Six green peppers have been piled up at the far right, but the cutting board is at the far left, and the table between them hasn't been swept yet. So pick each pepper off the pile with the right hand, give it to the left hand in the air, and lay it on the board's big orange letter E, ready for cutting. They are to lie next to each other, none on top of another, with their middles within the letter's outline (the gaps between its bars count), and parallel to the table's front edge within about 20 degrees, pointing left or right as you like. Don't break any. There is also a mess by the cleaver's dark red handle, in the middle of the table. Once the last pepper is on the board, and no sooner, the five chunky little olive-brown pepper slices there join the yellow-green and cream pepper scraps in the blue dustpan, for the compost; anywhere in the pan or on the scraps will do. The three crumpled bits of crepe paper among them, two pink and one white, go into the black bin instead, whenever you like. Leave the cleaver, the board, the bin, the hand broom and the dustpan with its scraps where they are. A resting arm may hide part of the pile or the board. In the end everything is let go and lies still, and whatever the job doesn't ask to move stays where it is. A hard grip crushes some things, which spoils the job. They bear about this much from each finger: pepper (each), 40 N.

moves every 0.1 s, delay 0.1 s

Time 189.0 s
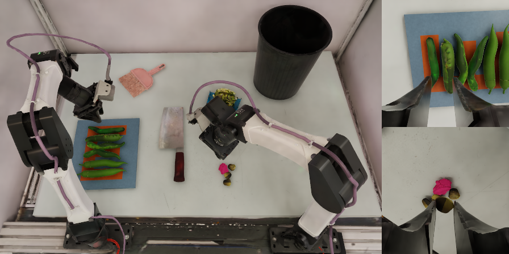C559 R516718357476594526568497573021 L422707379557582499500499400026

R510483550510532502490
R511483552510532502490
R510482553511532502490
R510483554511532502490
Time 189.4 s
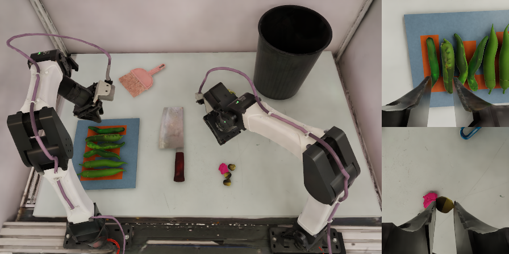C559 R517717367482592534584496555021 L422707379557582499500499400026

R512484552511532501490
R513484552511532501490
R514484553511533501490
R514485552511533501490
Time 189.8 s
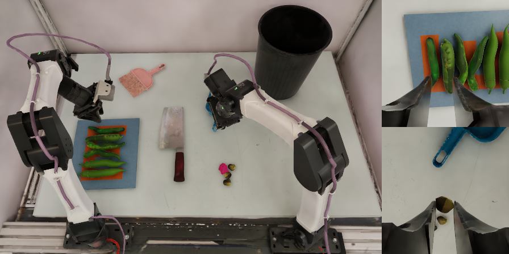C559 R519715381492590543596496527021 L422707379557582499500499400026

R515485552511533501490
R516486551511533501490
R517486551511533501490
R518487551511533501490
